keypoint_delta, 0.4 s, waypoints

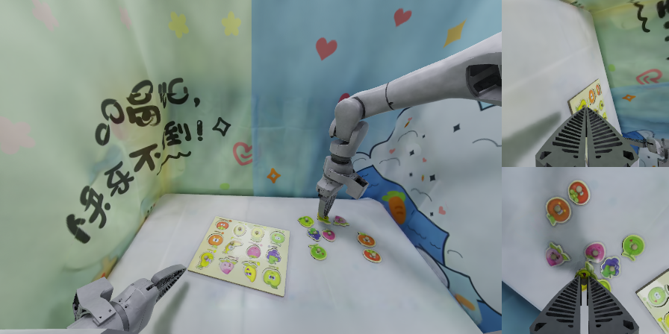R 276 530 493, 0 100 0, -78 0 -63, 11. L -196 515 275, 34 50 80, 35 -85 39, 0. Base. Camera 584, 0 54 84, 100 0 0

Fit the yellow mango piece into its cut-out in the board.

R469494475500500484497499510 L500500500500500500500500500 B500500500
